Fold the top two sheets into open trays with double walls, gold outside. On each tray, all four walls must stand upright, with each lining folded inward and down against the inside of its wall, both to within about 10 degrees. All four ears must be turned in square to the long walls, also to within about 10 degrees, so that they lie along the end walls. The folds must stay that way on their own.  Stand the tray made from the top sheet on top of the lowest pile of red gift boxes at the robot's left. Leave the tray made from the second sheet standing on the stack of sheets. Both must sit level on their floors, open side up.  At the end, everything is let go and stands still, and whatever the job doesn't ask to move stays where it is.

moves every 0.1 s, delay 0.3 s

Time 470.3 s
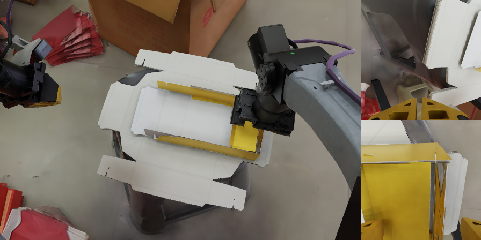C570 R539665307499600504598501478059 L438656317550587498587450502000

R501523492494501498500
R501521491494500498500
R501520491494500499500
R500520491494500499500
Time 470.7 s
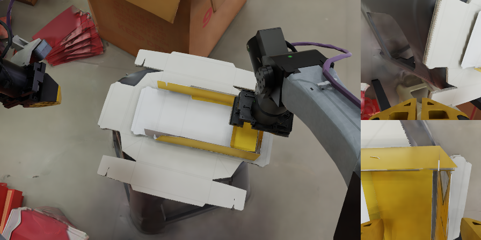C570 R539667308499600504598501478059 L438656317550587498587450502000

R500520491494500499500
R501517491495500499500
R500511493497500499500
R500503497
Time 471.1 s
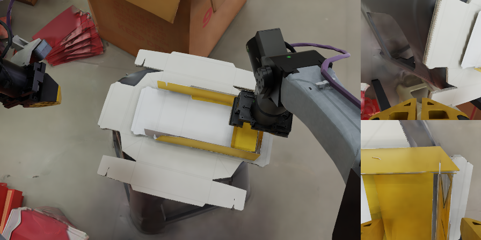C570 R539669307500600502598501478059 L438656317550587498587450502000

hold
hold
R503500500500500500486
R506500499500500500486
